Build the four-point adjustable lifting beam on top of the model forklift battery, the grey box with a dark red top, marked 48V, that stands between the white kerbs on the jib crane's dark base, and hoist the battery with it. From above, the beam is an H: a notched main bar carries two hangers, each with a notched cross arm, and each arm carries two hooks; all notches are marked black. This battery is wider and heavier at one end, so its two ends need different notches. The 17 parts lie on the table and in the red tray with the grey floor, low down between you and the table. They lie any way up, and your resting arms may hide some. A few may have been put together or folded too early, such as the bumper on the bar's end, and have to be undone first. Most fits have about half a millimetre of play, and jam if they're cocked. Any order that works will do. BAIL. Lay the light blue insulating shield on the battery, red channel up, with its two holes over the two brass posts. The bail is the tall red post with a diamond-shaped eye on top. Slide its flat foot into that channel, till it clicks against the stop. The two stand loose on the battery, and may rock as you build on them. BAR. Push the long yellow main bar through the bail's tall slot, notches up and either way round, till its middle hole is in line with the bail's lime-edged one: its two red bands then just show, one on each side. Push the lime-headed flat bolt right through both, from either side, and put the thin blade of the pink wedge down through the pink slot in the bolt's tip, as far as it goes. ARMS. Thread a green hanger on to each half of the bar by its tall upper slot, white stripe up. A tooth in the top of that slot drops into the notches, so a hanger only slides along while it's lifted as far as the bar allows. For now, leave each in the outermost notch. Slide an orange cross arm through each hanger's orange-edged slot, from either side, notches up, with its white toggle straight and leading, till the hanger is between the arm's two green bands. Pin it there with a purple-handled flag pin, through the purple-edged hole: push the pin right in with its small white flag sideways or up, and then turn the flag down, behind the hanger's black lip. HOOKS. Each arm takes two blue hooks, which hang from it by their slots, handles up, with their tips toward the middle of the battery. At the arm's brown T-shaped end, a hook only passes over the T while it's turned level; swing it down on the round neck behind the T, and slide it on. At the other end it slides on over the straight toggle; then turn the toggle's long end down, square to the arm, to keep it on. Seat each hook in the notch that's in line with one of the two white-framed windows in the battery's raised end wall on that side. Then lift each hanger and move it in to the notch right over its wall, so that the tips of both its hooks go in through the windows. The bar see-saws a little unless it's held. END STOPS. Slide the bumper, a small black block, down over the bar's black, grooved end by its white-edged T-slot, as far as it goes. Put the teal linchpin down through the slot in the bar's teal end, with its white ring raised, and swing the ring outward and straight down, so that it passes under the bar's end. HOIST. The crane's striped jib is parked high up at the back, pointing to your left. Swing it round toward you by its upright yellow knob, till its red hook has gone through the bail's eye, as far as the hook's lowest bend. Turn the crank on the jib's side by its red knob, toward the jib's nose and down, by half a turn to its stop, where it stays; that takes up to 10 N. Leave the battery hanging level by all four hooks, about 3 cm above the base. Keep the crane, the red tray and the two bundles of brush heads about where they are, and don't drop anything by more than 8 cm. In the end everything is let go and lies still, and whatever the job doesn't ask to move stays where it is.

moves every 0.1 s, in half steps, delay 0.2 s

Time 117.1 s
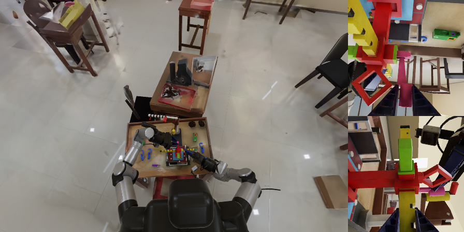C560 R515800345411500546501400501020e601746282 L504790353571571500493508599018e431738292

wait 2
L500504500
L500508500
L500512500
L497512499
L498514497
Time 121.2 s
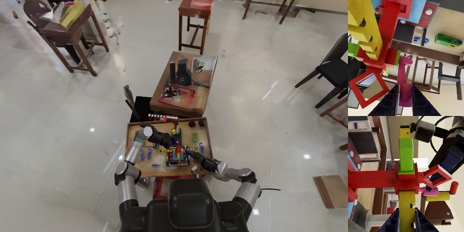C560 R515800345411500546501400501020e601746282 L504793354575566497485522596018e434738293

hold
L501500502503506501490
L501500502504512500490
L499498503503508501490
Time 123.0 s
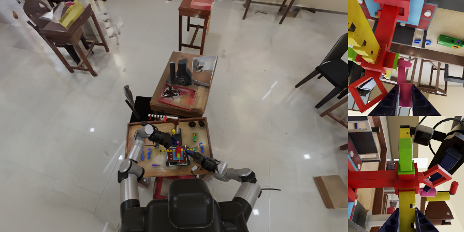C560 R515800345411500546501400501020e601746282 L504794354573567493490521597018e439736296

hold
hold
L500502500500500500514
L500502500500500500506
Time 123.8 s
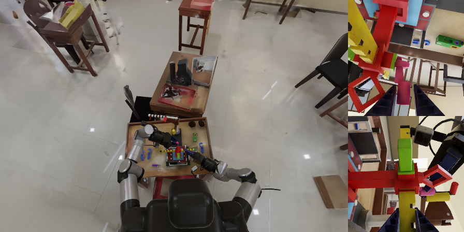C560 R515800345411500546501400501020e601746282 L504794354573568494489520597024e439736296

hold
L493490500
L485478502
L482466506
L483458510
L491472508
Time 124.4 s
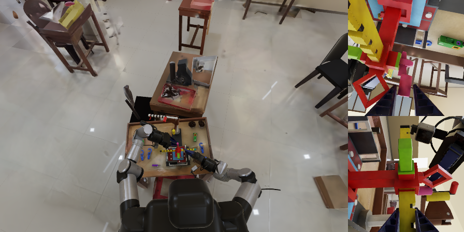C560 R515800345411500546501400502020e601746282 L502792354573568492490522597023e438735296

L497488506
L500496504
L500496504
L500496504
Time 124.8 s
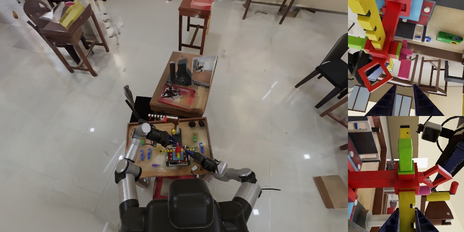C560 R515800345411500546501400502020e601746282 L500788354573568493490521597023e436734296

L500496504
L500496504
L500496504
L499498503
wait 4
L506502499500500500477
L510504497500500500477
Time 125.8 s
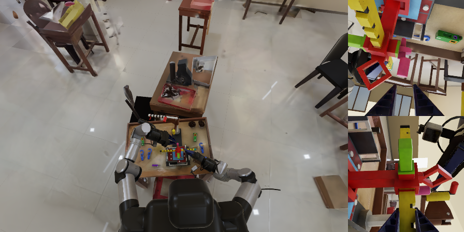C560 R515800345411500546501400501020e601746282 L500787355573568493490521597023e436734296

L512506493500500500489
L509508492
L508506493
L507506496
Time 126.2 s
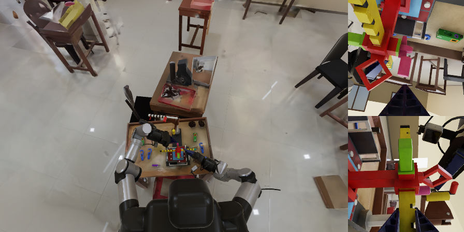C560 R515800345411500546501400501020e601746282 L502788354574567494490521597000e435735295

L509506495
L506506494
L504506495
L501504497
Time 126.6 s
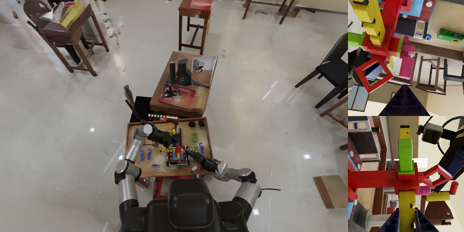C560 R515800345411500546501400501020e601746282 L504788354574567494489520597000e435736295

L501504497
L501504497
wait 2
L500504500
L500506500
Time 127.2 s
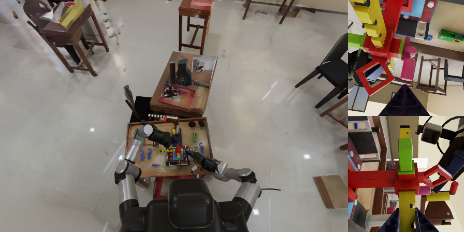C560 R515800345411500546501400501020e601746282 L504789353573568494490521597000e435736295

L500506500
L500506500
L498508501
L498510501
L498510501
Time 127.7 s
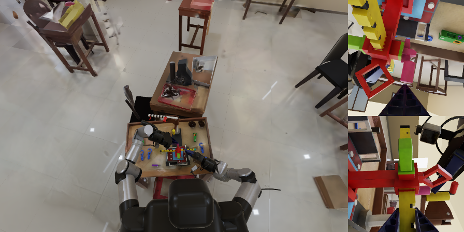C560 R515800345411500546501400501020e601746282 L504790353574567493490520597000e435736295

L500500500
L500500500500500500500
hold
hold
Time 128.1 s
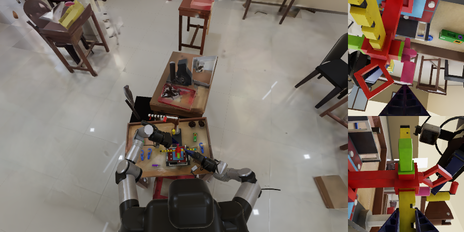C560 R515800345411500546501400501020e601746282 L505790353574567493490521597000e436736295

hold
hold
L493490500
L487478501
L479462503
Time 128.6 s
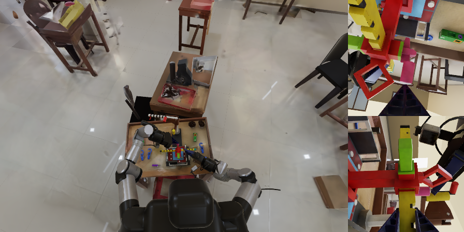C560 R515800345411500546501400501020e601746282 L505790353574567494490520597000e436736295

L474450503
L463470508509510508540
L455500510520520519540
L453520511520522523538
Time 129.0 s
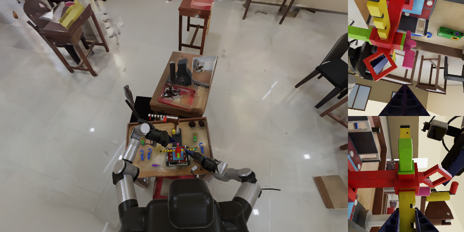C560 R515800345411500546501400501020e601746282 L499784354573568493491520598005e433733295

L452526509520522523519
L454530508520522523507
L454532508520522523500
L454532508520520523500
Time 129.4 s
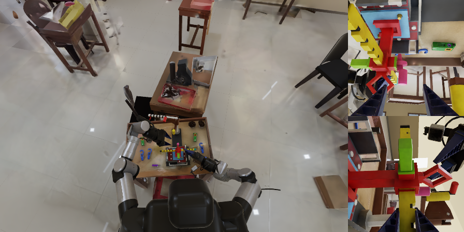C560 R515800345411500546501400501020e601746282 L490788355560580494505504600047e433729297

L456530507522520522500
L458532503522524522500
L458532503522524522500
L458530503522522522500
